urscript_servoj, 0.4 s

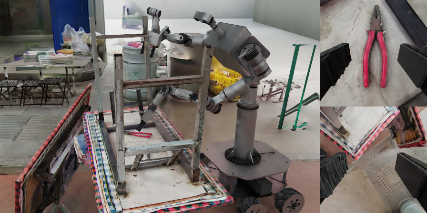R joints 158 7 -51 -110 102 131 6, 295 -526 993, 31 -1 -95, 60 -77 20, 72. L joints -10 98 -32 -46 -16 64 -41, 485 -69 637, 42 -29 -86, -57 -82 0, 72. Camera 1001 1674 1430, -32 -88 -34, -94 35 0
servoj([2.7492, 0.1165, -0.8893, -1.9170, 1.7804, 2.2903, 0.1068]) # right
rq_move(0) # right
servoj([-0.1724, 1.7166, -0.5666, -0.8098, -0.2868, 1.1209, -0.7156]) # left
rq_move(0) # left

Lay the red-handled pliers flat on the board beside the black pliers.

servoj([-0.1695, 1.7658, -0.5368, -0.6042, -0.3099, 0.9565, -0.6919]) # left
rq_move(1) # left
